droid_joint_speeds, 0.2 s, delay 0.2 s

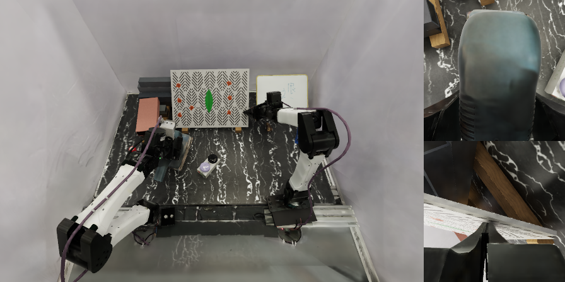R joints 2 108 62 3 -17 80, 478 -205 84, 70 32 -64, -61 -19 -77, 0. L joints -26 57 42 -28 -5 -3, 258 192 146, 70 -25 -67, -34 -94 -1, 69. Camera -150 46 852, 52 -4 -86, -11 -99 -2

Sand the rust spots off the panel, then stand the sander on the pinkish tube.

[0.01, -0.01, -0.02, 0.01, 0.03, 0.03, 1.00, 0.01, 0.00, -0.01, 0.01, 0.01, 0.00, 0.69]
